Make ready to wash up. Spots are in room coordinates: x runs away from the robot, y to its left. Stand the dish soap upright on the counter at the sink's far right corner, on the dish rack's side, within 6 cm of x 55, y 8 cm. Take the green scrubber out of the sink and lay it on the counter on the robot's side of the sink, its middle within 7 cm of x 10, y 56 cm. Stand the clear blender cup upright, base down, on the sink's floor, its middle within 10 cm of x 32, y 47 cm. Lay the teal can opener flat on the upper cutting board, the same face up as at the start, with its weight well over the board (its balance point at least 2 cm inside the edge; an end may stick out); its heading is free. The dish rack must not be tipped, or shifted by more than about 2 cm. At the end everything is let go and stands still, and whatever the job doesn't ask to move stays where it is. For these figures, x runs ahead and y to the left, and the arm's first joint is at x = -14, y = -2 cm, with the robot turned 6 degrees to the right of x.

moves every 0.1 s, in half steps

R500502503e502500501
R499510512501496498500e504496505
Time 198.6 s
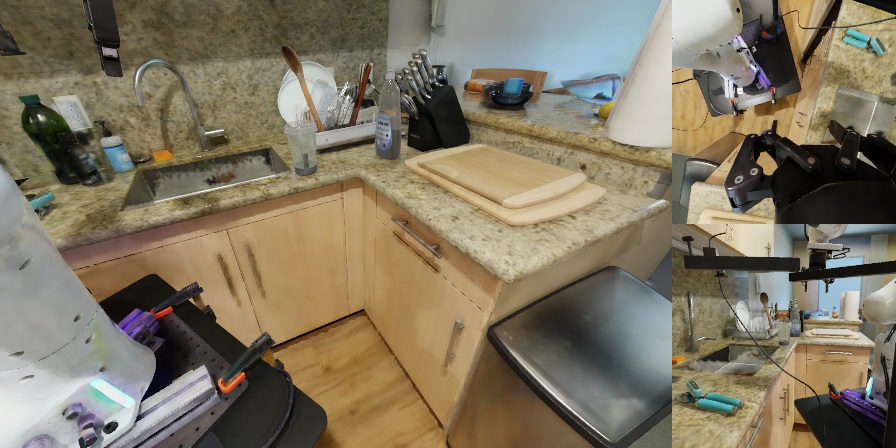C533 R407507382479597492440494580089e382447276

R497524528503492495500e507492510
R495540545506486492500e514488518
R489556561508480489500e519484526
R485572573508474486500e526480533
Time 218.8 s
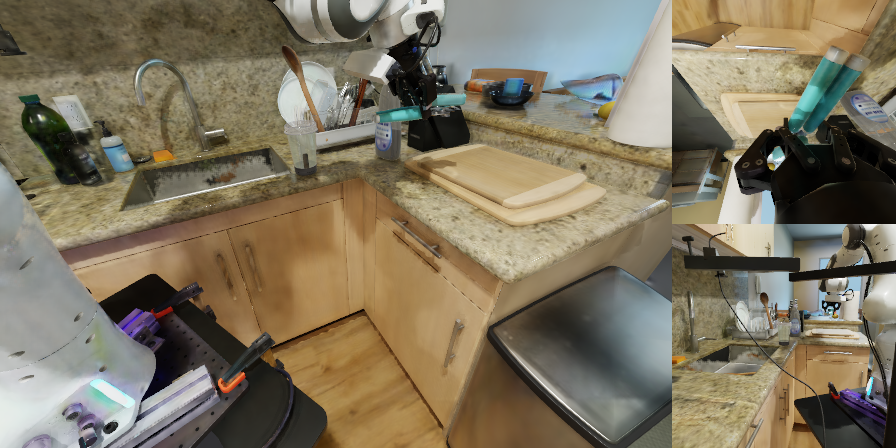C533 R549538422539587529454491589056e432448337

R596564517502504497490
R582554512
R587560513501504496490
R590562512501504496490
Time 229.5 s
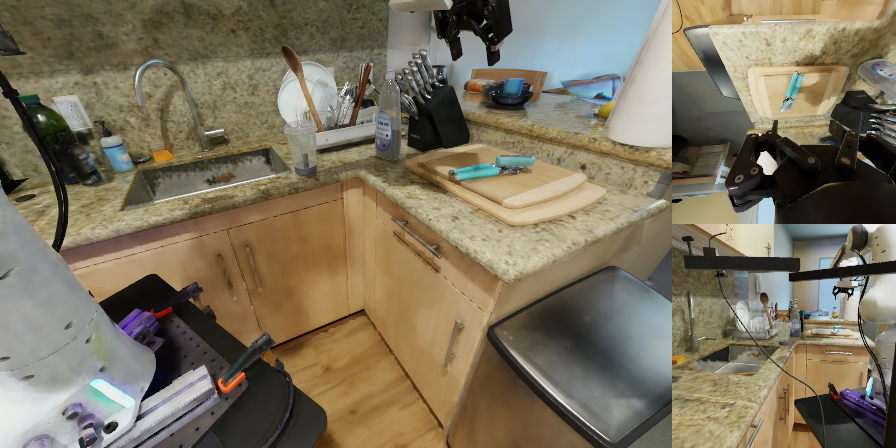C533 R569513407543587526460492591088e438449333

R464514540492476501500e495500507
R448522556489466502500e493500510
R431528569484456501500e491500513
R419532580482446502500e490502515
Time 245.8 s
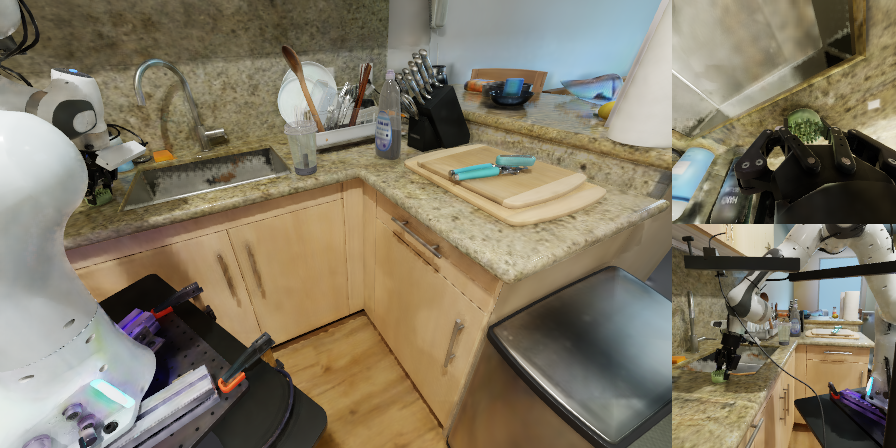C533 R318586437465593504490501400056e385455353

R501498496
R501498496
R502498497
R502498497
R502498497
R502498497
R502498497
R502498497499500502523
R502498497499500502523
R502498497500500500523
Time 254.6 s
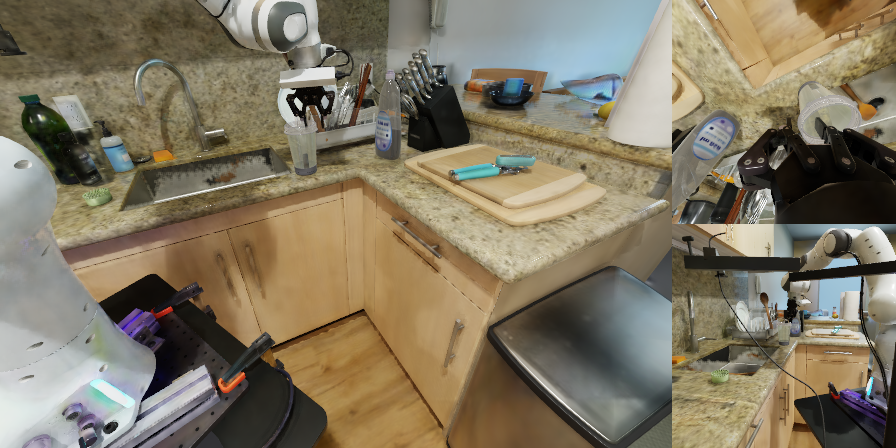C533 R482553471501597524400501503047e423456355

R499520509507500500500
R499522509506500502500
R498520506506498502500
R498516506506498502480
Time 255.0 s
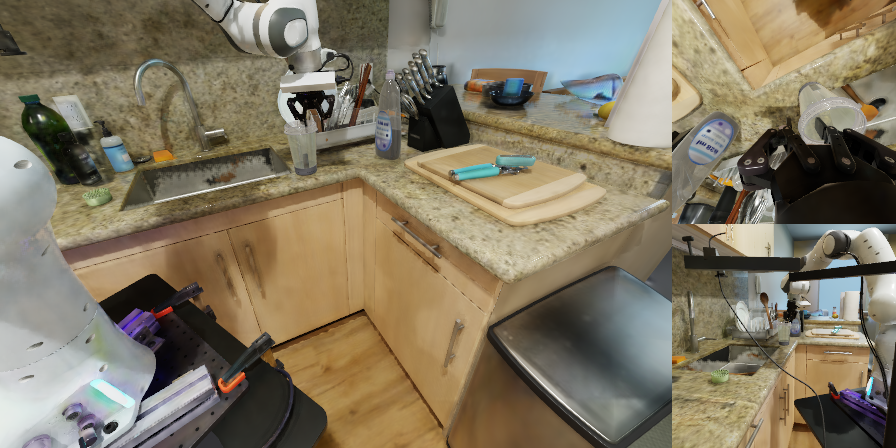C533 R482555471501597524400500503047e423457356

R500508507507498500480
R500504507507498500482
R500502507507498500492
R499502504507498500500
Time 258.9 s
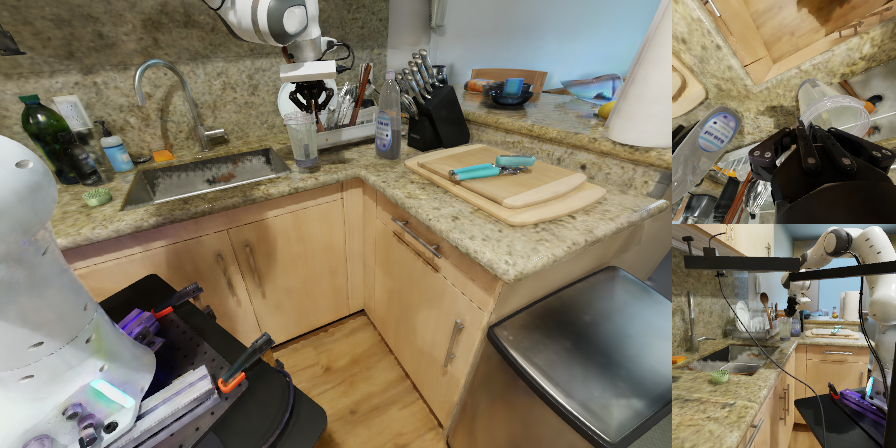C533 R483547471501596526400500503010e423455354

R494430501
R495458504
R495480504
R495494504
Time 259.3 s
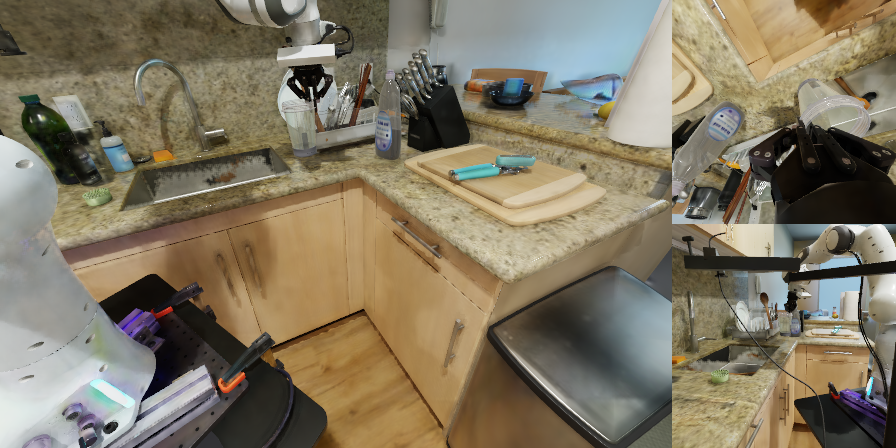C533 R483540471501596526400500503010e422453352

R497498505
R497498505
R497498505
R497498505
R497498505
R499498504
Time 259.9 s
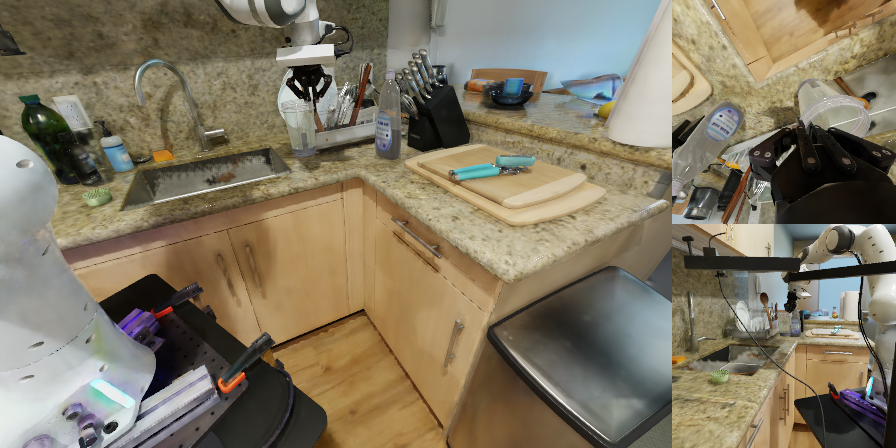C533 R482540471501596526400500503010e422453352

R499498504
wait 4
R470502511502498501491e493498500
R388506533502492501491e472492497
R272510558499484502491e444484492
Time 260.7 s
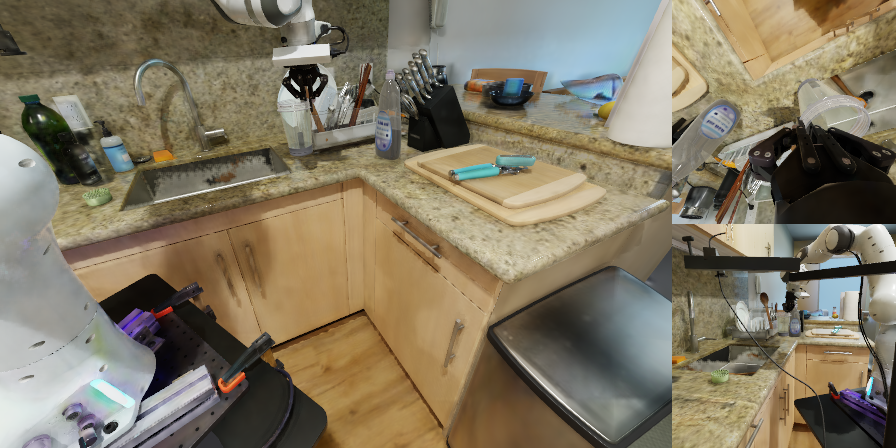C533 R475540474500596526400499501010e420453352

R291510548499486502491e450484491
R210510541500480500491e429476479
R150510516502474497491e419468462
R228506495502478497491e437470460
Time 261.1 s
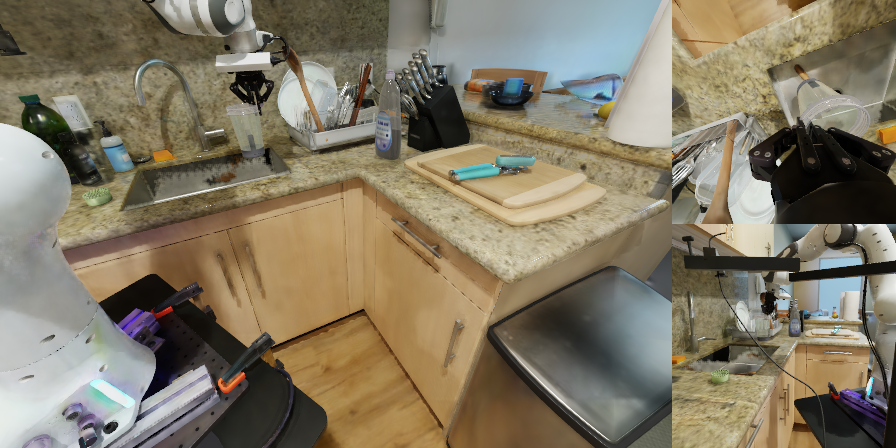C533 R430542484495597525401498490010e410452353

R182504467502474497491e431466448
R303500460502482497491e460472457
R275502440505480496491e458470448
R274502427505478496491e460472447
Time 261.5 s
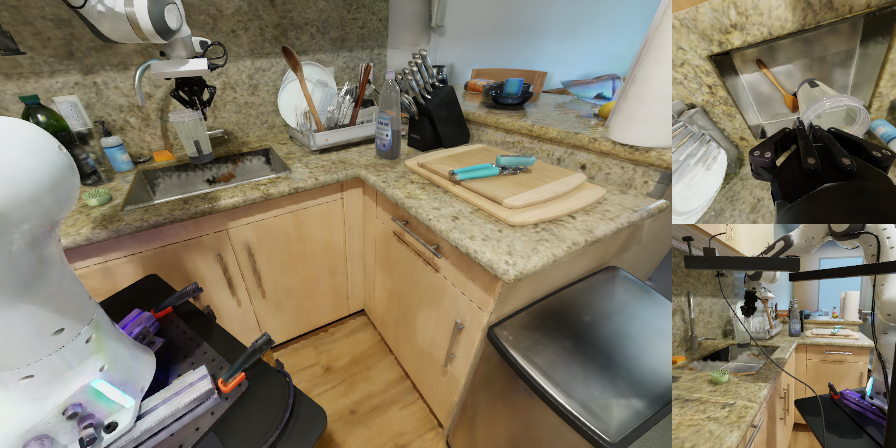C533 R389543480493597524402498479009e401449349

R303502428505482496491e466474448
R371500443505488496491e480480459
R452498464505494496491
R508498481505498496491
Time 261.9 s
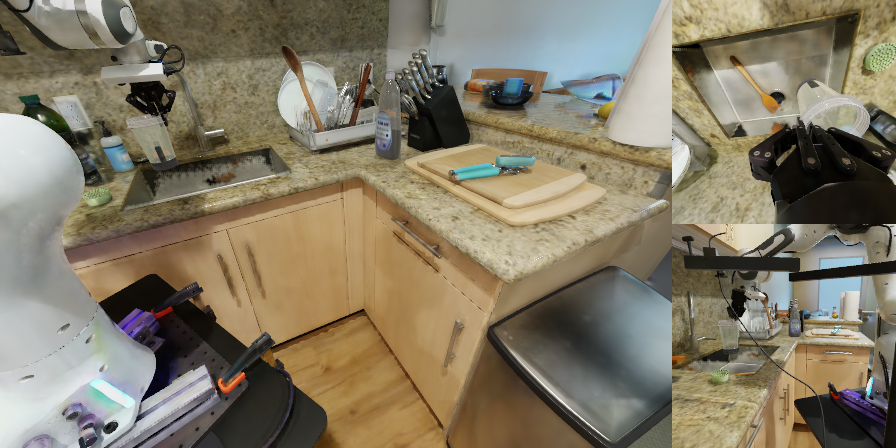C533 R366543473492597524404499472009e397448345

R524498490
R520498492
R513498492
R507498490
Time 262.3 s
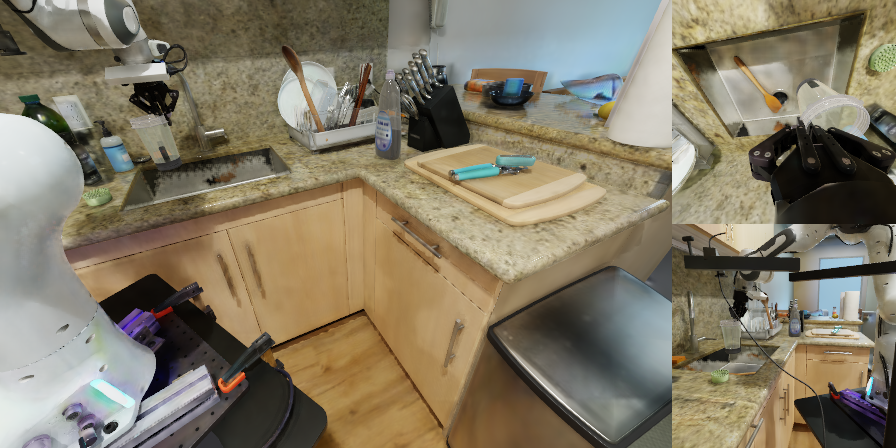C533 R369543473493596526404500473009e398447344

R501498491
R499498494
hold
hold
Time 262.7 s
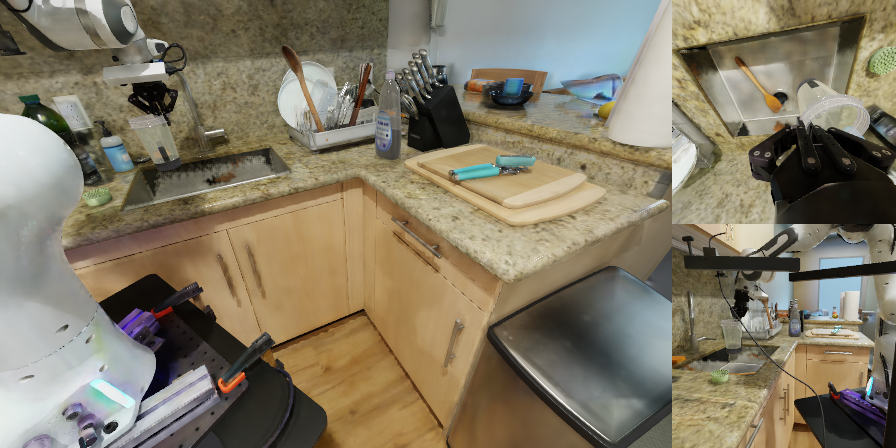C533 R369543472493596526404501472009e398446343

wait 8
R498526503
R499552502
R499580502
R500600503
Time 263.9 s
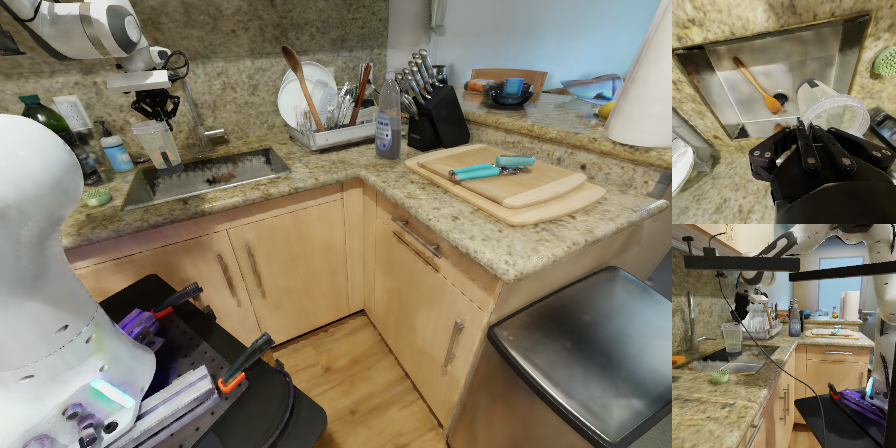C533 R369549472493596527404500472009e398447345

R500600503
R500600503
R500598503
R500594503
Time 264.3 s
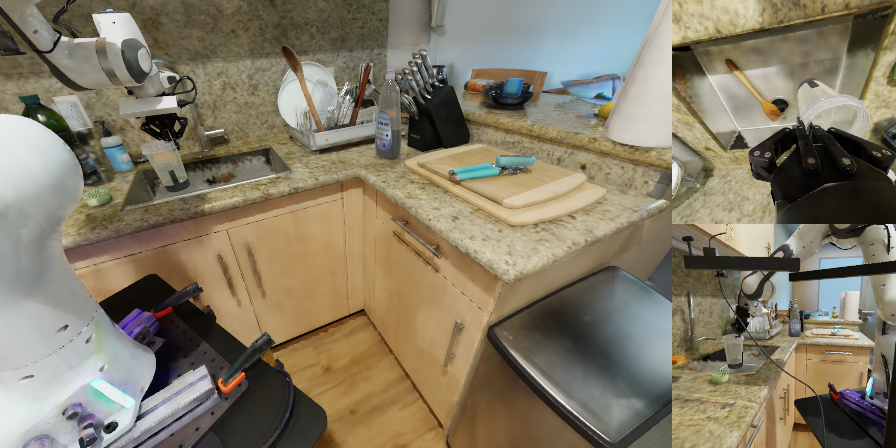C533 R369564472493596526404500472009e397451350

R500596503
R500598503
R500594503
R500588503
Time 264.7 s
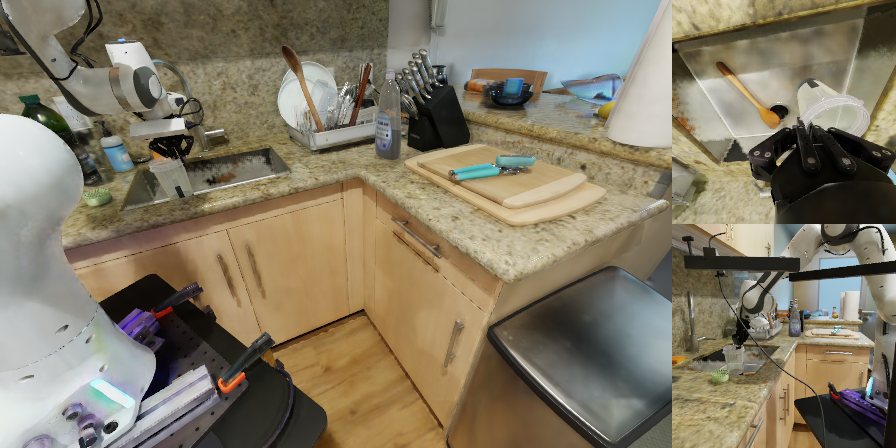C533 R369577472493596526404500472009e395455356

R499578504
R499566504
R499548504
R499540504
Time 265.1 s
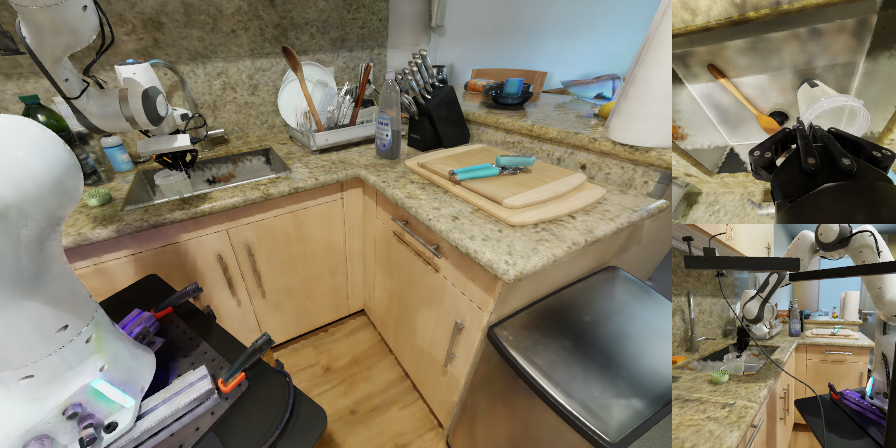C533 R369587471493596526404500472009e395459361

R499532504
R499530504
R501528506
R501522506
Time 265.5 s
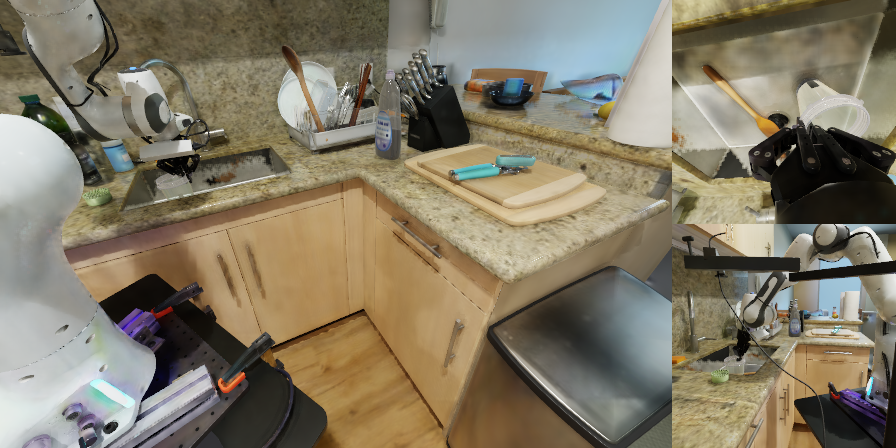C533 R369591471493596526404500472009e394461363

R501520506
R500520507
R500522507
R500520507
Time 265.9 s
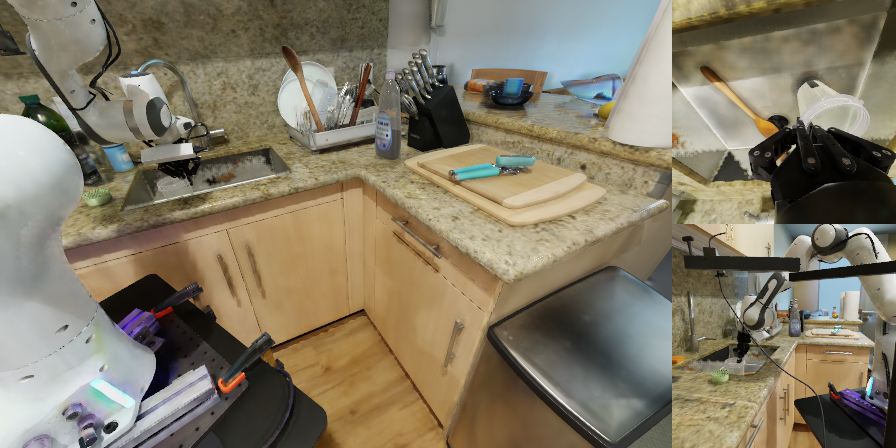C533 R369593471492596526404500472009e394462364

R500516507
R500512507
R499508509
R499506509
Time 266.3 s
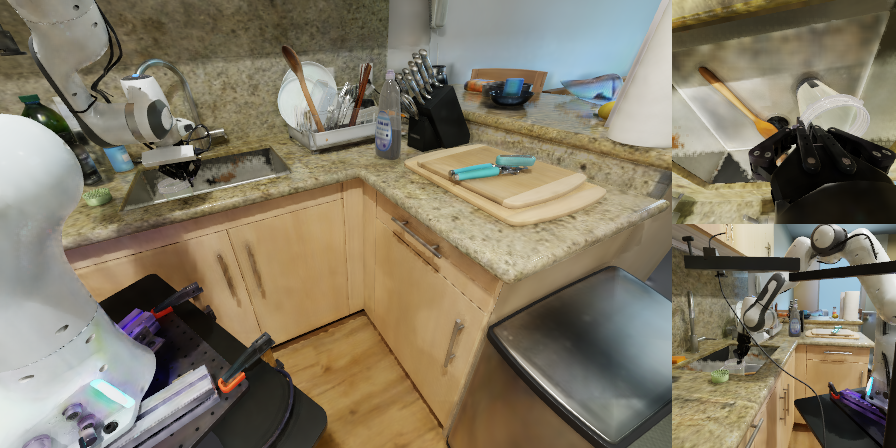C533 R369594471493596526404500472009e394463364

R500504507
R501504506
R500502503
hold
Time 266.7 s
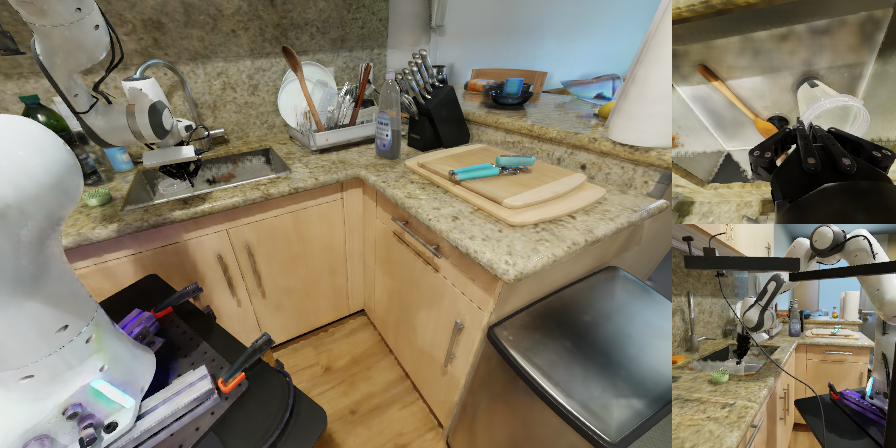C533 R369595472492596526404500472009e394463365

hold
hold
hold
R501500498500500500522
R501500498500500500522
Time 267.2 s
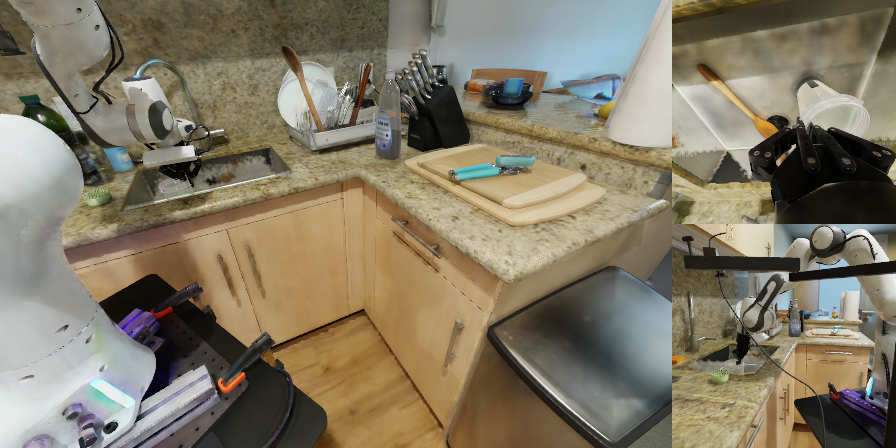C533 R369595472492596526404500472014e394464365

R501500498500500500521
R501500498500500500513
hold
hold
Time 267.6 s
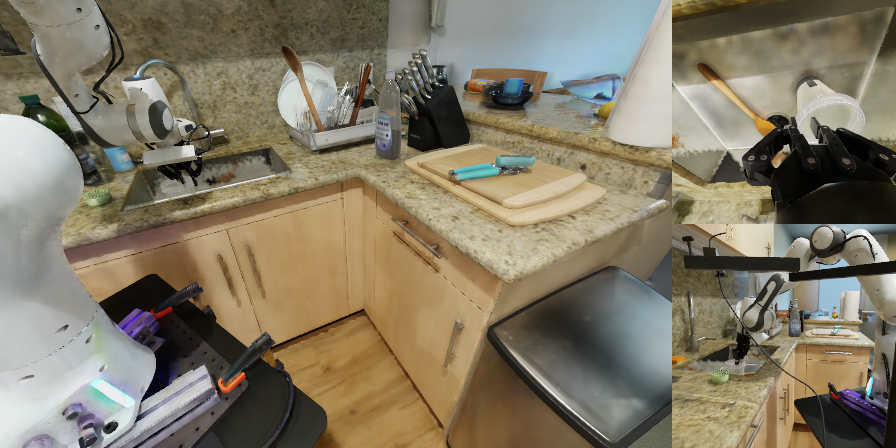C533 R369595472493596527404500472031e394463365

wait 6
R501472496
R501444496
R500412493499500502516
R502388487497500500516
R505390479496500499529
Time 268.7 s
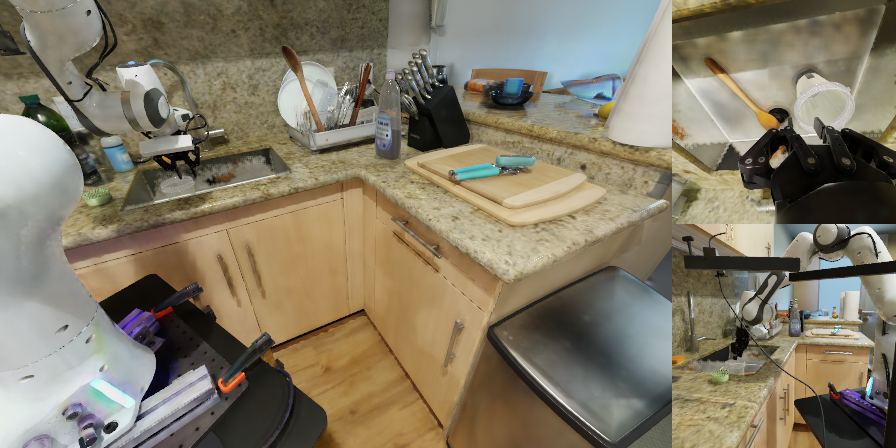C533 R369585474492596528404501472045e395460361

R504402473496500499520
R505420469494500501531
R506434467494500501525
R505444469494502501527
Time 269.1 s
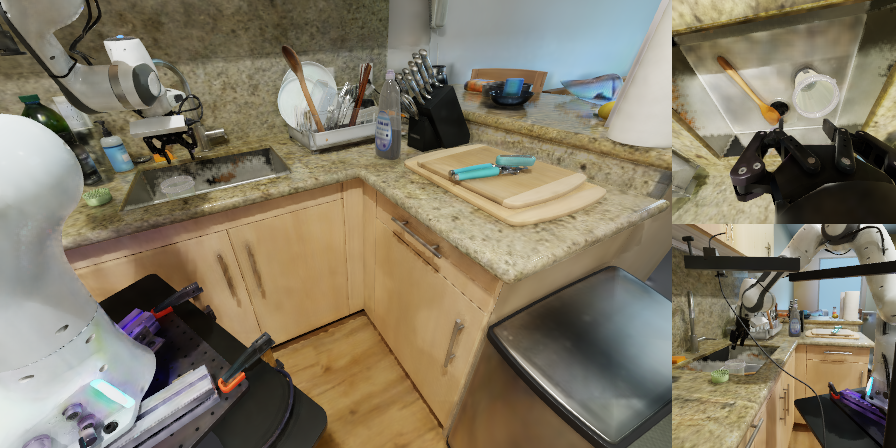C533 R369573473492596528404501471075e396454355

R505448472494502501518
R504464473494502501509
R505476476
R503488478
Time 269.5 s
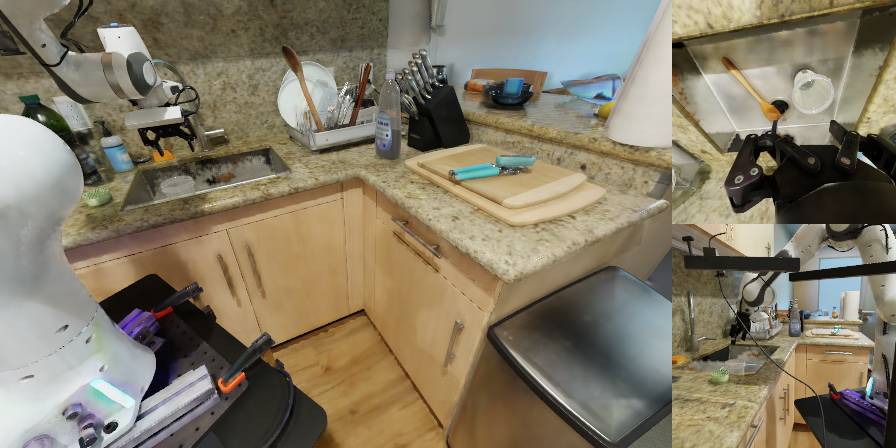C533 R369568472493596528404501471089e396452352

R504494481
R503496482
R502494484
R502492487
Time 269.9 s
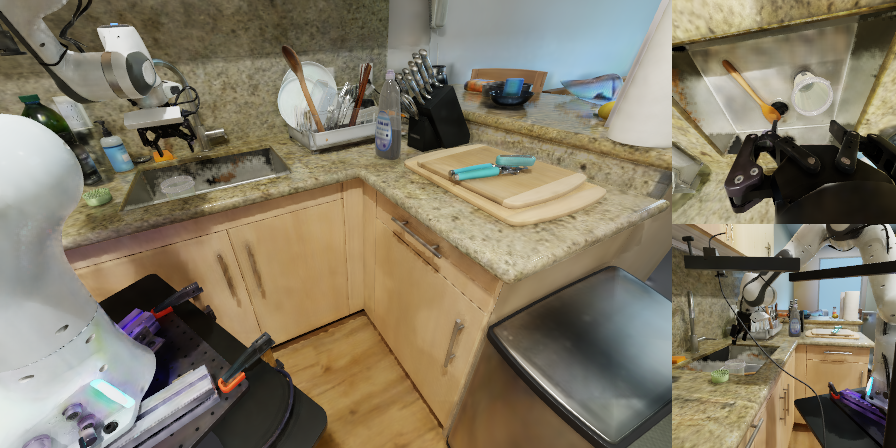C533 R369568471493596527404501472089e396451351

R501492491
R502496494
hold
hold
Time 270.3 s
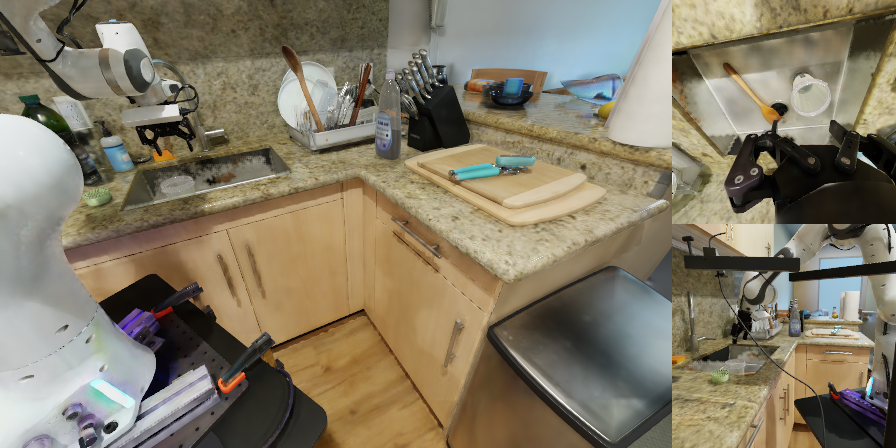C533 R370567469492596526404500472089e397451350

hold
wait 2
R498500503
R496500502
R496500502
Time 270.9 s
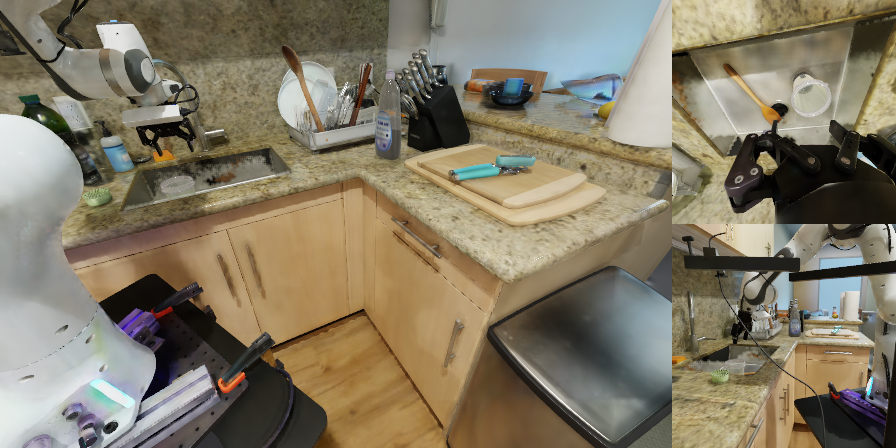C533 R370567469492596526404500472089e397451350

R498500503
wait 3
R517496514504502501500e505502503
R565484539510512503500e518502506
R643464575520526502500e539502508
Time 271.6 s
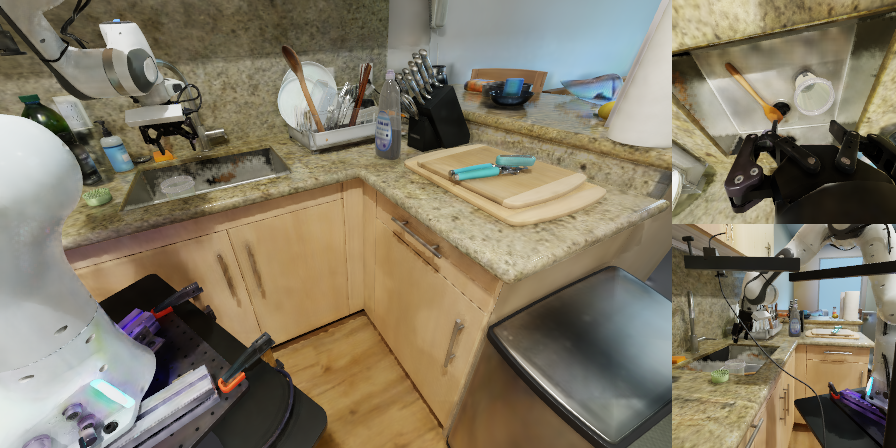C533 R374566472493596528403500475089e398451350

R735440604532542503500e562502510
R697450582525536503500e551502507
R754434581530544502500e565504505
R809416570539552501500e576504500
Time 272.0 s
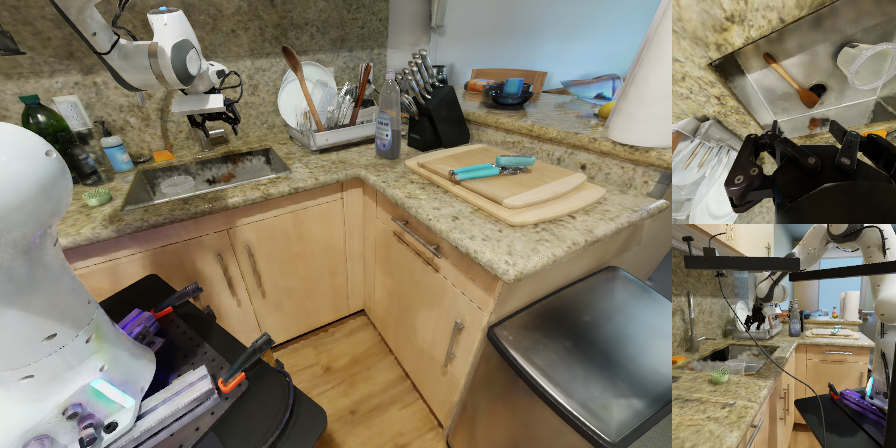C533 R410557484499590543400501497089e407451351

R740430553533542499500e559504500
R805416531535550496500e572504495
R696444517525532496500e547504496
R765422497532544493500e561506490
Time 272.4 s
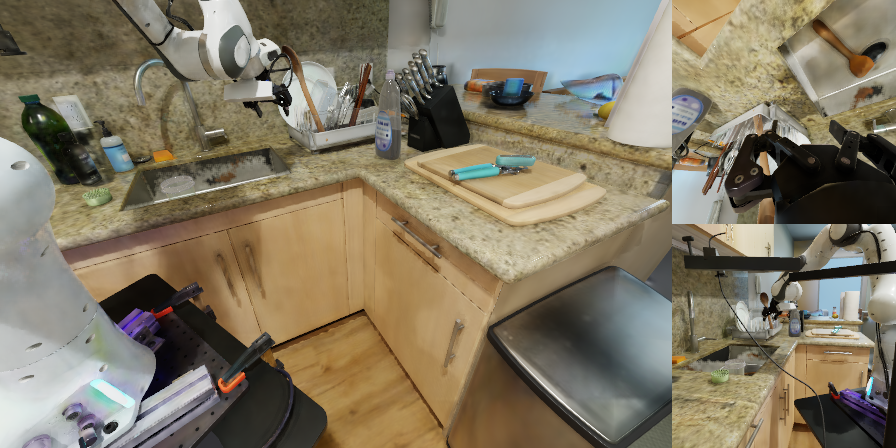C533 R454545488513582556402502521089e418451349

R820404465539552491500e572506482
R756424469530542492500e558506487
R778420438530544489500e563506481
R757420423531542488500e558506480
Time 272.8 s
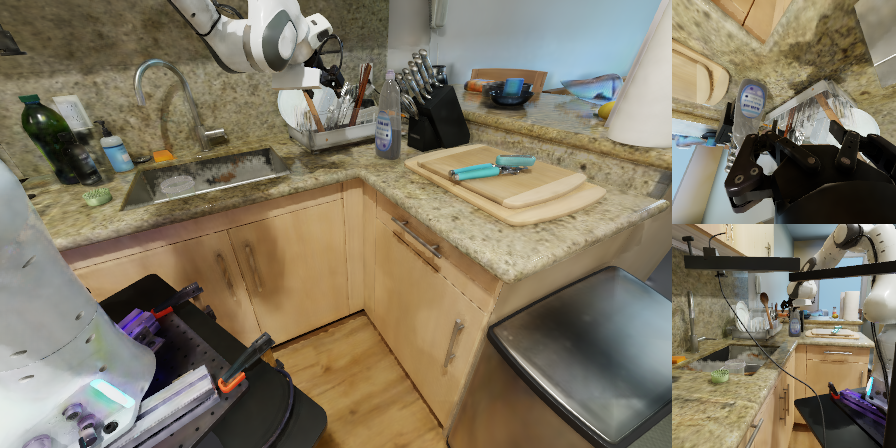C533 R498532479532571562410502544089e427451345

R737420419529540487500e554508480
R679442431523530489500e542508486
R598468466513518495500e525508496
R532488500508506499500
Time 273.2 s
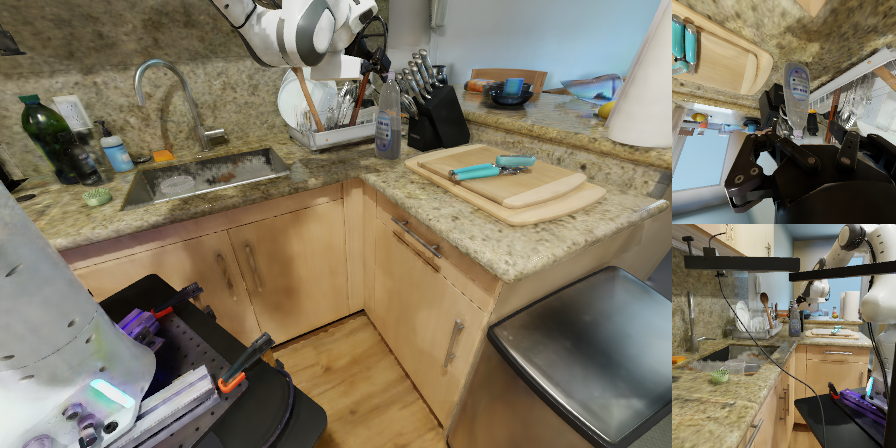C533 R526523466546563562419501558089e433451342

R498498520
R491500523
R500502517
R505502513
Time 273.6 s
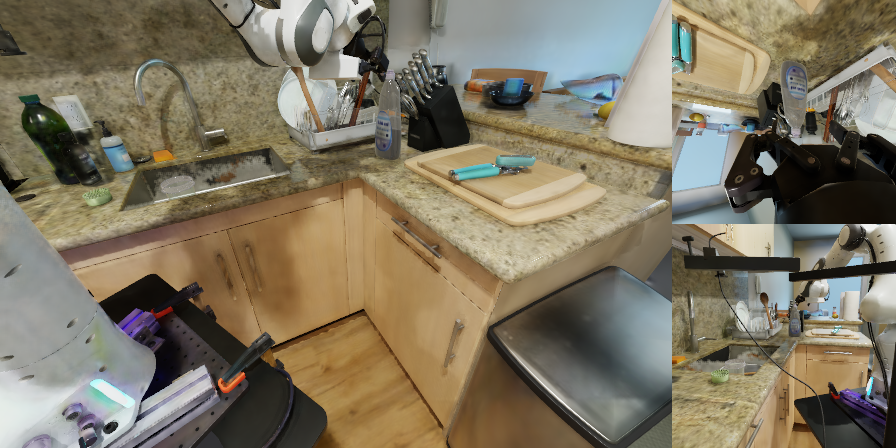C533 R525523468545563563418500558089e433451342

R506502512
R506504509
R503502507
hold
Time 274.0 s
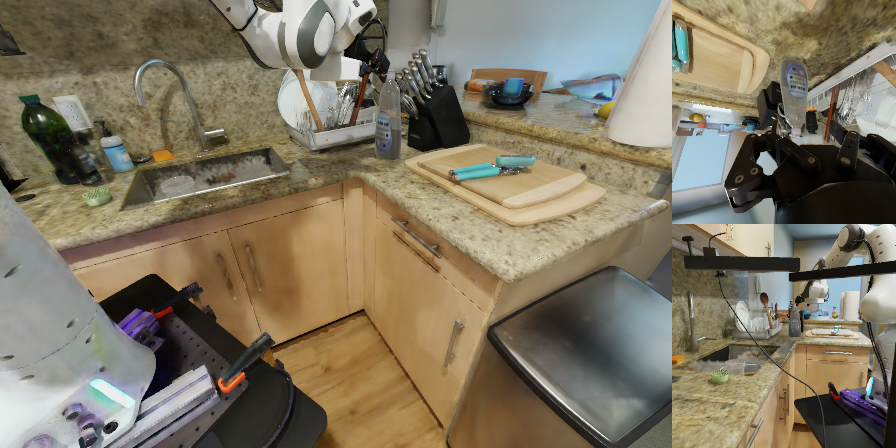C533 R526523469546562564419500558089e434452343

hold
hold
hold
hold
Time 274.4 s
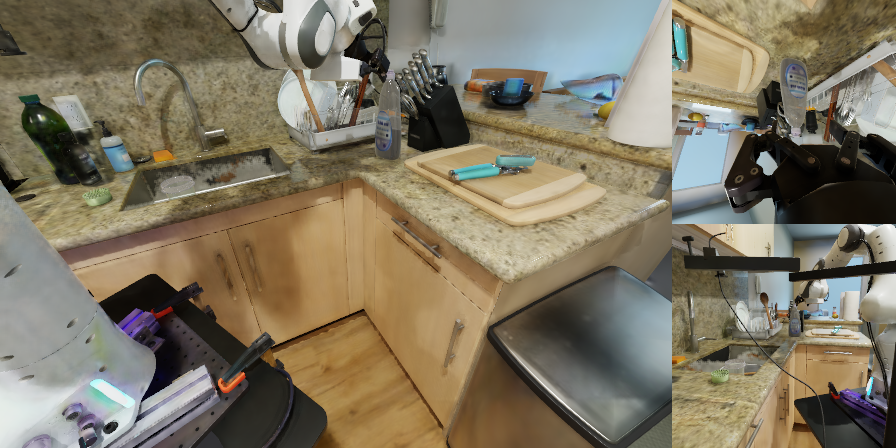C533 R526523470546562564419500558089e434452344

hold
R513512517
R526524536
R541538556
R549548572
R551550576
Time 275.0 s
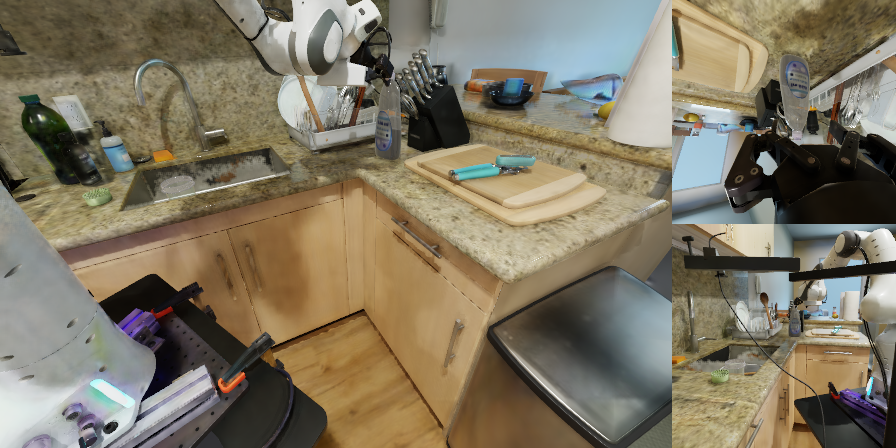C533 R530527475546561565419500558089e438457348

R555550581
R554544583
R547534573
R542528569
